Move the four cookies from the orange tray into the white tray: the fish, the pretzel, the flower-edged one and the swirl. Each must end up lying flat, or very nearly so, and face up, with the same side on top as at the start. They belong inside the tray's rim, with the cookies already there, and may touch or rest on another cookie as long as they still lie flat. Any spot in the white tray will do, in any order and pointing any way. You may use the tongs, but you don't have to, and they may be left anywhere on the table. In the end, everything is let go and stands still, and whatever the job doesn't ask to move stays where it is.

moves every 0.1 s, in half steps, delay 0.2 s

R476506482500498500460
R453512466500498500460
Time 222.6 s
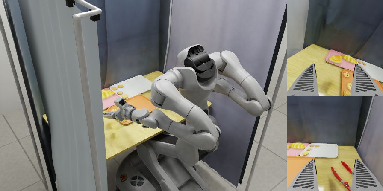C534 R553762691441537572577498563119e639720552 L450759609440534573566469569119e567721492

R465512474498498499461
R466514472500496497486
R451516465500492497494
R445516463500492497500
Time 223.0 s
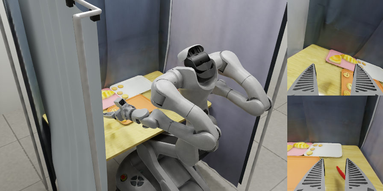C534 R545764685441537571576499565060e640719552 L450759609440534573566469569119e567721492

R445520463498490496500
R445522460497488495500
R445522463498488496500
R445522463498488496500
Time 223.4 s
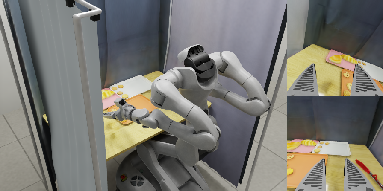C534 R534768677436540566572498570060e641721554 L450759609440534573566469569119e567721492

R444524461497486495500
R445522463498486496500
R444524464498484496500
R444528461498482493500
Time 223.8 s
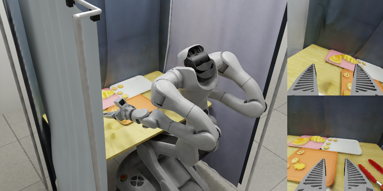C534 R523772669432543559565498576060e641727558 L450759609440534573566469569119e567721492

R445526463498482493500
R444526464497480495500
R444528464497480495500
R447528467498480493500e470544533
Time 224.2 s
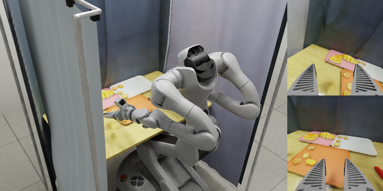C534 R512778660427548549554498584060e638735564 L450759609440534573566469569119e567721492

R447530467498480493500
R449528468497480495500
R453524472497482495500
R466516482498488496500
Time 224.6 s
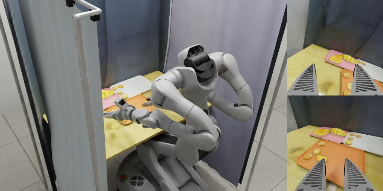C534 R501784652423552536542499591060e634743571 L450759609440534573566469569119e567721492

R473514488498490496500
R477516487498490496500
R479514488500490497500
R483512489500492497500
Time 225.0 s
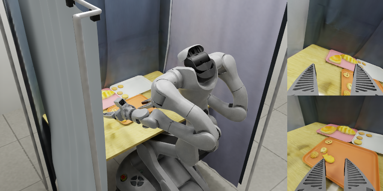C534 R495788648422555529534500594060e629749577 L450759609440534573566469569119e567721492

R486510489500492497500
R488508490498494499500
R489506491
R489508491498496499500
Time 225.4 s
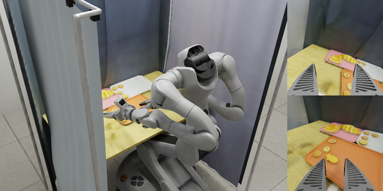C534 R493789647421556525530499595060e627752580 L450759609440534573566469569119e567721492

R491508492498496499500
R491506492498494499500
R494506492
R497504497e493500496
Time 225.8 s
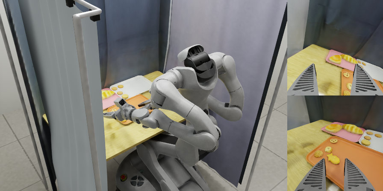C534 R491791645421557522527500596060e626753582 L450759609440534573566469569119e567721492

Re494498492
hold
hold
hold
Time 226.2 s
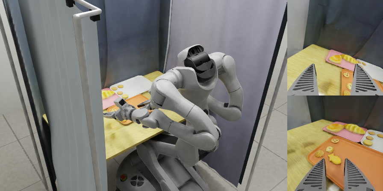C534 R490791645421557522526500596060e625753582 L450759609440534573566469569119e567721492

R481512508
R464518512
R467510512
R473510511
R475514508
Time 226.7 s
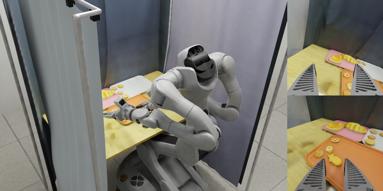C534 R486794646421557521526500596060e622755583 L450759609440534573566469569119e567721492

R478512508
R485508506
R491508505
R495508503
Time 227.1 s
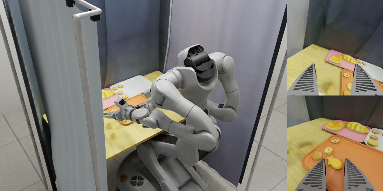C534 R483797647421557521526500597060e619756584 L450759609440534573566469569119e567721492

R496508505
R497510503
R499512502
R499512502
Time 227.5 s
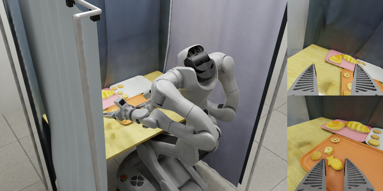C534 R482799648421557522526500597060e618756584 L450759609440534573566469569119e567721492

R500508503
R502504501500502500495
R502502501500502500495
R500502500500500500495
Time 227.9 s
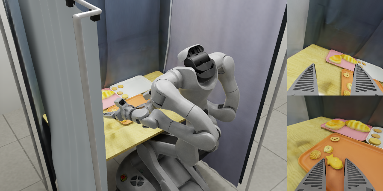C534 R482801648421557522527500596058e618756584 L450759609440534573566469569119e567721492

R500502500500500500495
R500502500498500499495
R500502500498500499495
R502502501500500500495
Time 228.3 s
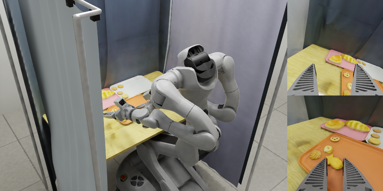C534 R482801648421557522527500596049e618755583 L450759609440534573566469569119e567721492

R502502501500500500495
R500500500500500500495
R502500501500500500495
R502502501500500500495
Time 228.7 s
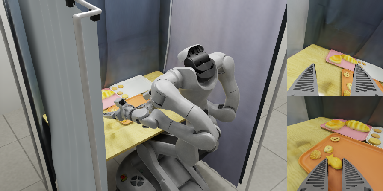C534 R482801648421557522527500596044e618755583 L450759609440534573566469569119e567721492

R502500501500500500508
R500500500
R501500498
hold
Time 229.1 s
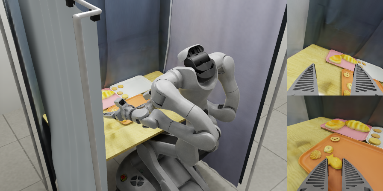C534 R482801648421557522527500596044e618756584 L450759609440534573566469569119e567721492

R501478506
R501456511
R495452537502502501500
R492460560502504501500
R491466573502506501500
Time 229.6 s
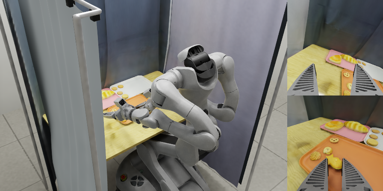C534 R483796650421558522527500596044e616757586 L450759609440534573566469569119e567721492

R490470572500506503500
R490478572500506503500
R490484572
R490486546500502503500
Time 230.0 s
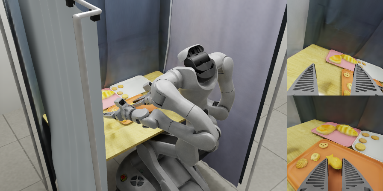C534 R483792665423558526532500595044e610760593 L450759609440534573566469569119e567721492

R490488549502504501500e470504517
R492492560e464504522
R492490576500506503500
R492490550
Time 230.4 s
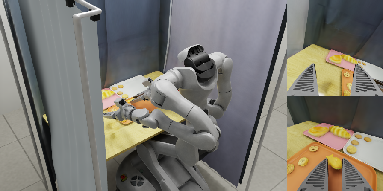C534 R482792677423558528534500594044e604761599 L450759609440534573566469569119e567721492

R489490548500502503500
R489492561500504503500
R490492575
R489490548502502501500
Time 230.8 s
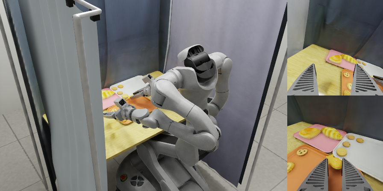C534 R483792689425558531538500593044e599762605 L450759609440534573566469569119e567721492

R490492549502504501500
R493500562
R491498568502504501500
R490494541
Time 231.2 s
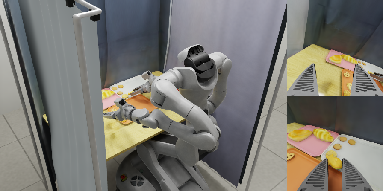C534 R482793701425558533540500591044e595762611 L450759609440534573566469569119e567721492

R490500531
R492508532500502503500
R493510531e481496505
R491506524
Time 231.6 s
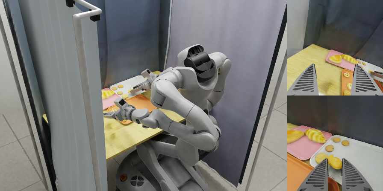C534 R482795709426558535542500591044e592762615 L450759609440534573566469569119e567721492

R492502516
R492502509
R492504504
R493506502
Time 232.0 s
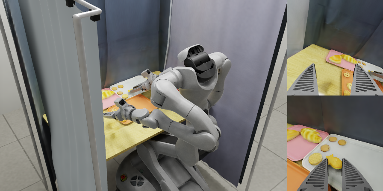C534 R482797713426558535543500590044e590762616 L450759609440534573566469569119e567721492

R494506501
R496506499
R496508499
R496508499
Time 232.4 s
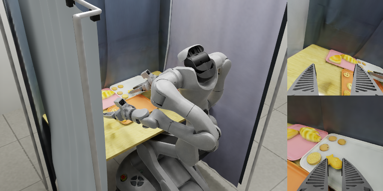C534 R481799713426558535542500591044e590762616 L450759609440534573566469569119e567721492

R496502499
R496498499
R496496499
R494496498
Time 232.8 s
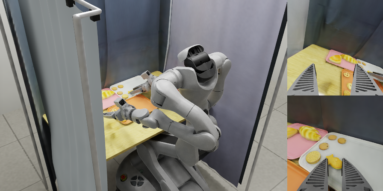C534 R481800713426558535542500591044e590762616 L450759609440534573566469569119e567721492

R494496498
R496498499
hold
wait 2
R500498500500502500514
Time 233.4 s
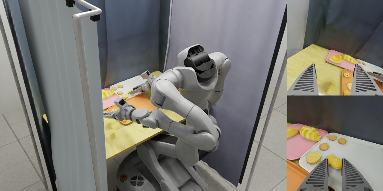C534 R481800713426557535542500591044e590762616 L450759609440534573566469569119e567721492

R500498500500502500514
R501500498500500500509
hold
hold
hold
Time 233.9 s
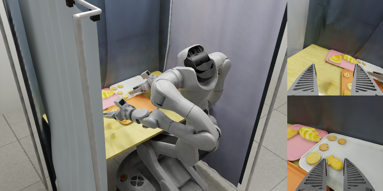C534 R481800713426557535543500590056e590762616 L450759609440534573566469569119e567721492

hold
R500478497
R497456495
R488452474500496500500
R479458454502494501500
R482470456
R484486450500494500500
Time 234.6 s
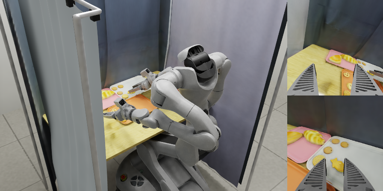C534 R478792707425557533540500592056e590762615 L450759609440534573566469569119e567721492

R480494439498490499500
R480496437500490497500
R481498438501490498500
R480500437500490500500e501498470
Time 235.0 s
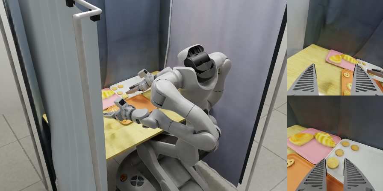C534 R474789695423557528534500594056e590762612 L450759609440534573566469569119e567721492

R480500439500490500500e499498470
R474498431499488502500
R474500431500488500500
R475500436500488500500
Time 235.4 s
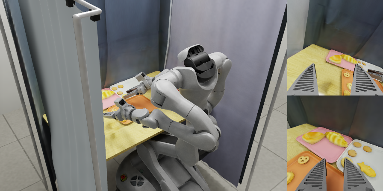C534 R469789682421557522527500596056e591762608 L450759609440534573566469569119e567721492

R478500438500490500500
R480504442500490500500
R482504449500490500500
R487502463500492500500
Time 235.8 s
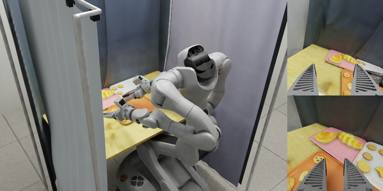C534 R464789668419557515519500598056e592761605 L450759609440534573566469569119e567721492

R490506471501494498500e494496485
R490508474501494498500e494496482
R489506470
R492504478499496502500
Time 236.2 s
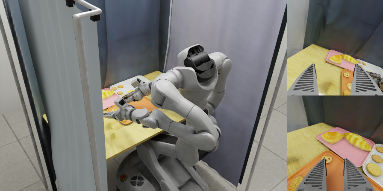C534 R462790662419557512513499599056e593761603 L450759609440534573566469569119e567721492

R494504485
R495506488
R493504486498498499500
R493502486
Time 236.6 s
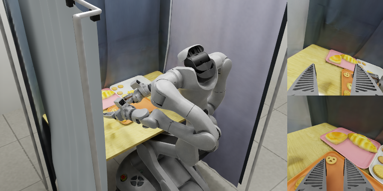C534 R461790659418557510512499599056e592761601 L450759609440534573566469569119e567721492

R495502491500498500500
R495502491
R496502492e492496488
R498502496e492496491
